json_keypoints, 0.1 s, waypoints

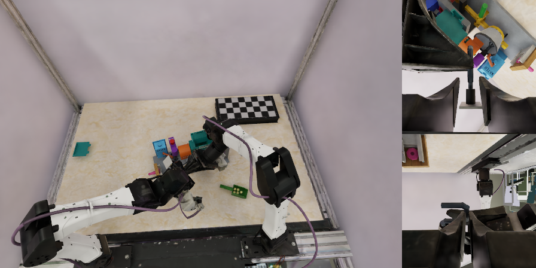R 249 -13 182, -34 66 -67, -91 -40 7, 7. L 258 21 198, 65 -36 -67, -33 66 -68, 36. Camera -131 -43 983, 56 -3 -83, -6 -100 0
{"right": {"points": [290.0, -92.6, 262.2, 261.7, -7.8, 181.0, 236.5, -18.7, 183.0]}, "left": {"points": [180.4, 63.9, 278.2, 249.1, 39.2, 179.0, 267.6, 2.4, 216.7]}}

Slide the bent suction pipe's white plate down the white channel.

{"right": {"points": [290.5, -91.7, 263.0, 258.6, -8.8, 181.7, 240.3, -16.7, 183.3]}, "left": {"points": [180.1, 63.3, 277.3, 249.1, 38.5, 178.3, 267.5, 1.6, 216.1]}}
